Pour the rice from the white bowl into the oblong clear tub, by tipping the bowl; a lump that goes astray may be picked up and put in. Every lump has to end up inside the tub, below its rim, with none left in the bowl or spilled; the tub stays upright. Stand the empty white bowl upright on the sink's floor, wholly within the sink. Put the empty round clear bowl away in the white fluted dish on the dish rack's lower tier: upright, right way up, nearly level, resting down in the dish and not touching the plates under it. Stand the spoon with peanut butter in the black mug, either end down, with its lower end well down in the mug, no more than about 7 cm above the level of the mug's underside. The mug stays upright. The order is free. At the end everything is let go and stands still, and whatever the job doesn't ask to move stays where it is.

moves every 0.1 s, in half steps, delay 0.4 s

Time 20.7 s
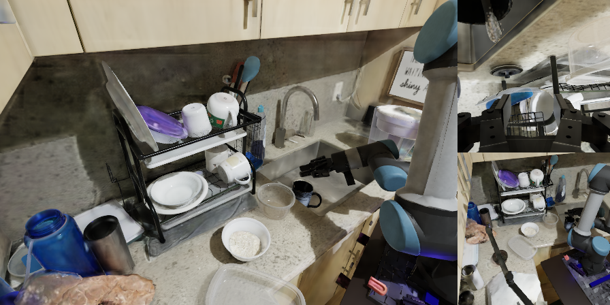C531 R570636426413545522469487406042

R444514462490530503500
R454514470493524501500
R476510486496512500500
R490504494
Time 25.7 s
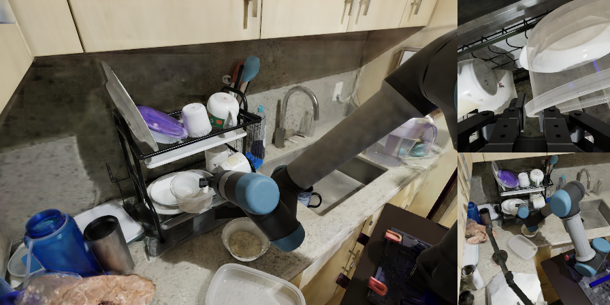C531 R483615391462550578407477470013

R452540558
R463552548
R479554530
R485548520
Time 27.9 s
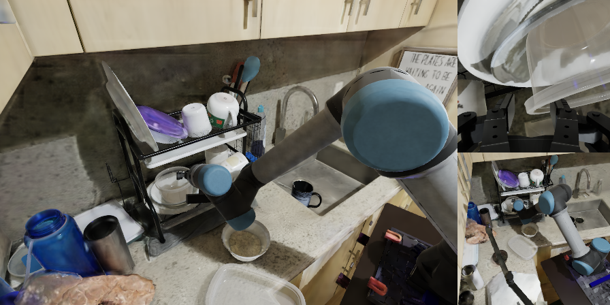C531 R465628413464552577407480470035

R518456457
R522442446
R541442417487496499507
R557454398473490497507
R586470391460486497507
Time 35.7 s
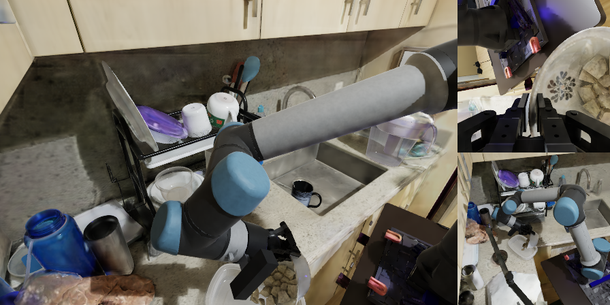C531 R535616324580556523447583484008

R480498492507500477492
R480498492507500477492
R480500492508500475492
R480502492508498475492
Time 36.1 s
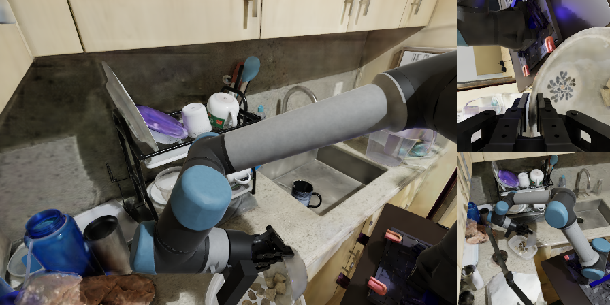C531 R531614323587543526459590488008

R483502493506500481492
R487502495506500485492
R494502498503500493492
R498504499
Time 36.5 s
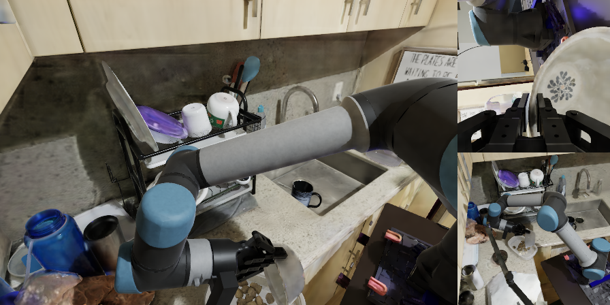C531 R528613321592528527473596492008

R501504498
hold
hold
hold
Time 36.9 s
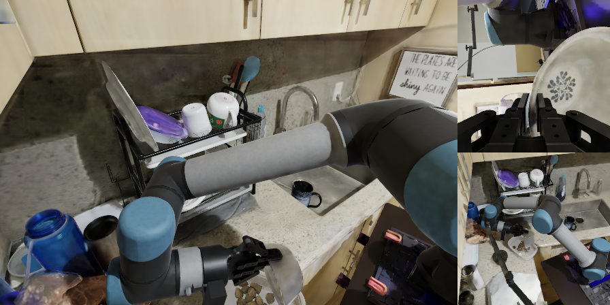C531 R525613321594520528480598495008

hold
R509502519495506511492
R519504538493514523492
R539506572488526545492
R551506590487534557492
R568506608490538567492
R572506610493538569492
R581508613498538568492
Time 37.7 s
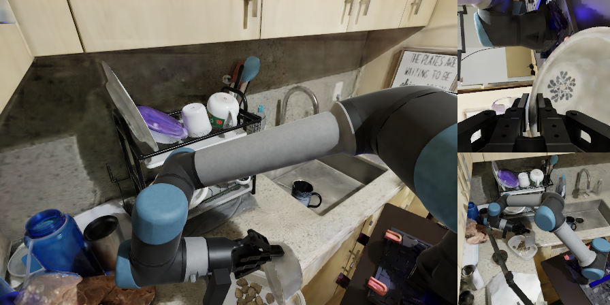C531 R528615325593530522471596494008

R584508612502538570492
R591510615507538568492
R593510616511538567492
R596512618514538566492
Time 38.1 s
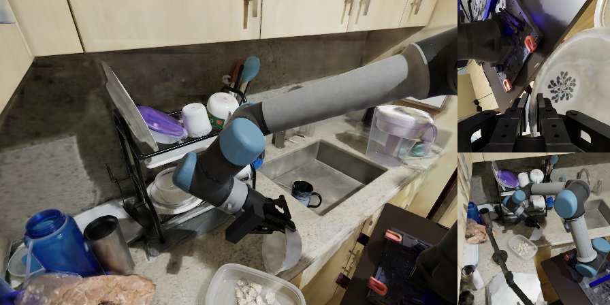C531 R542617347572570497431572502008

R596512618518536566492
R598514618523536564492
R598514618527536561492
R600514619529538560492
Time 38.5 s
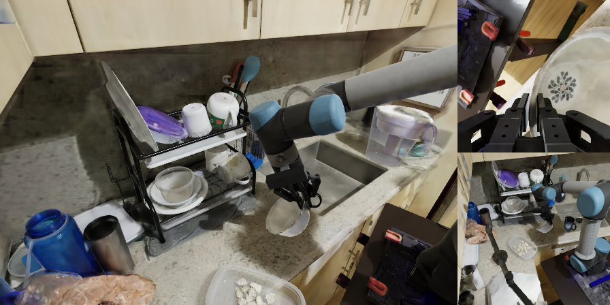C531 R558620368534593489410536525008

R600514619534538559492
R600516619534538549492
R601518617529538540492
R603520618518540520492
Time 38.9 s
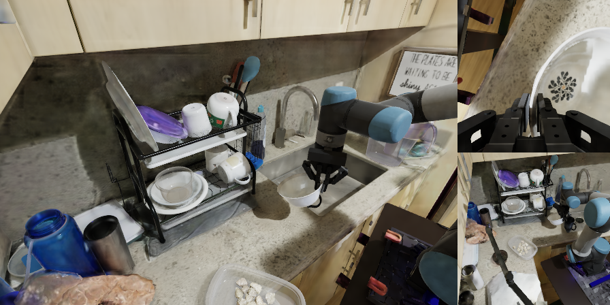C531 R574623387499600498411500546008

R603520618509540510492
R600526619502542501492
R600528619502544501492
R598532620502548501492
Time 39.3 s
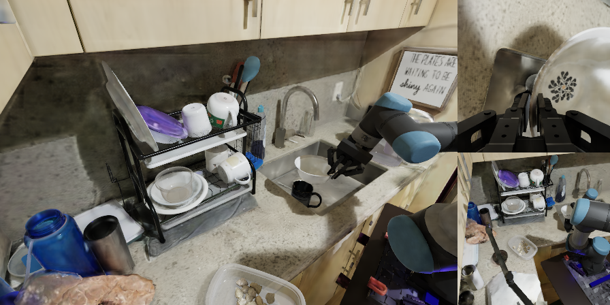C531 R593626409472594521430465562008

R597534622502550501492
R592544622500554500492
R590550623501556498492
R579568617501560498492
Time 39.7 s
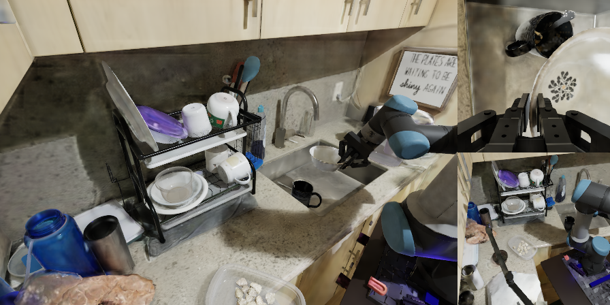C531 R611631430477593530450462578008

R572580614502564501492
R551608592502546501492
R535624577502526501492
R515634543
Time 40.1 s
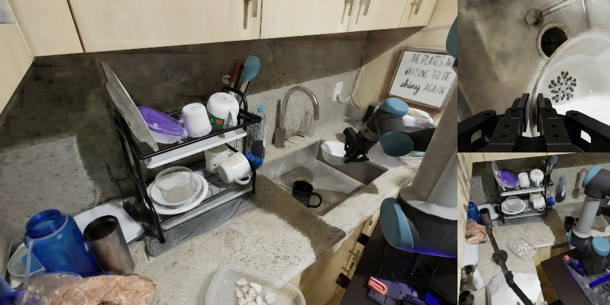C531 R628640452489593536479463590008

R505628524
R500622506
R500620504
R502594501
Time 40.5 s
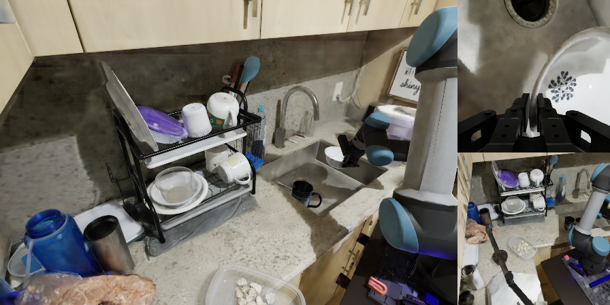C531 R636660468498592538503462592008

R502568501
R501534503
R501522503
R501506503
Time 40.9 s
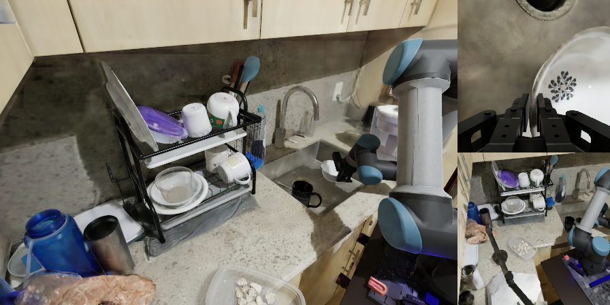C531 R637683470498592538504462592008

hold
hold
hold
hold
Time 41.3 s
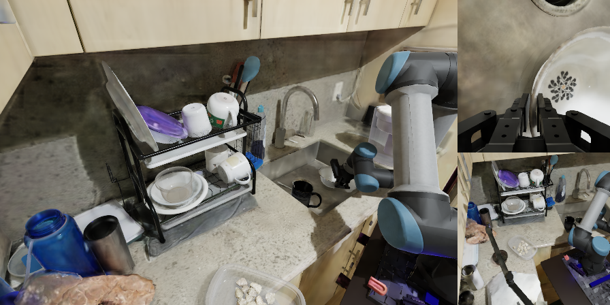C531 R637690470498593538504462593008

R501498503500500500530
R502498501500500500530
R500498500500500500530
R500496500500500500519
R500482494500500500507
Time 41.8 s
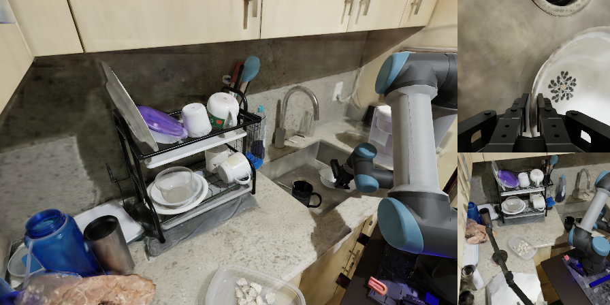C531 R637690470498592538504462592008

R501466487
R501434477
R500410470
R501382472
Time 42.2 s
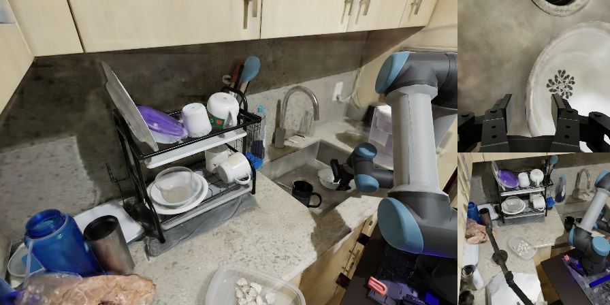C531 R637689470498592538504462592038

R501370481
R502388490
R499416493
R498462495
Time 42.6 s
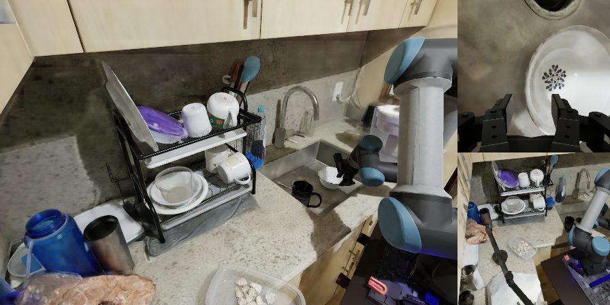C531 R637677466498592538504462592038

R500486496
R500502496
R500502496
hold
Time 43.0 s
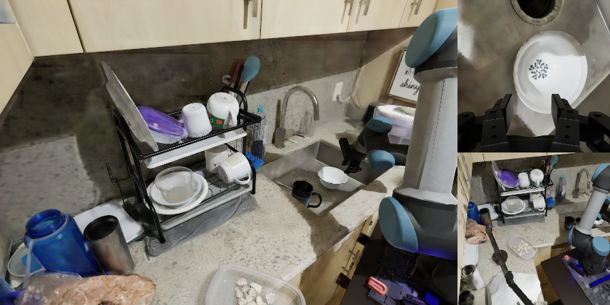C531 R637658465498592538504462592038

hold
hold
hold
hold
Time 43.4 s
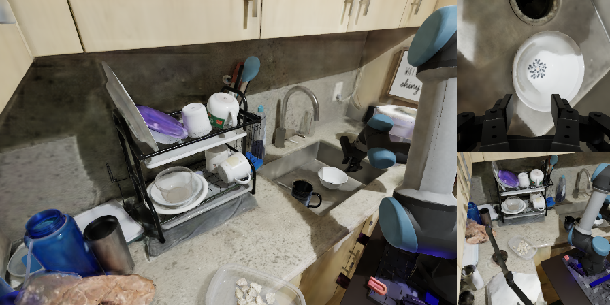C531 R637657464498592538504462592038

hold
hold
hold
hold
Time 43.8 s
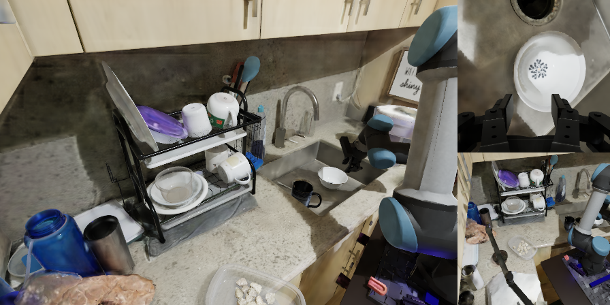C531 R637658464498592538504462592038

hold
hold
hold
hold
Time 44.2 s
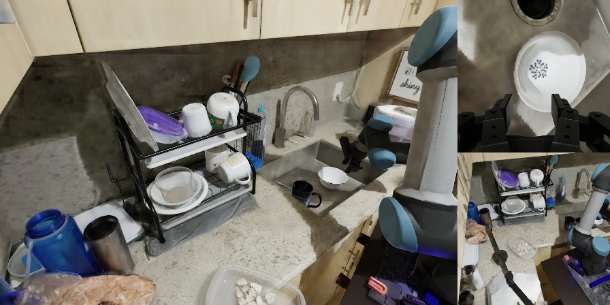C531 R637658464498592538504462592038

done
